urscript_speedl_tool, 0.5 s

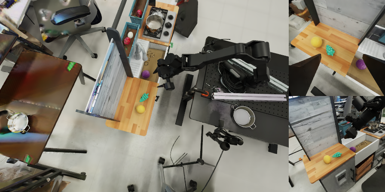R 77 795 281, -68 71 -17, -24 0 97, 86. Camera 991, 0 98 22, 100 0 0

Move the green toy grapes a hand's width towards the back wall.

speedl(in_tool([-0.115, -0.075, 0.161, 0.21, -0.02, -0.19]), a=5)
rq_move(0)
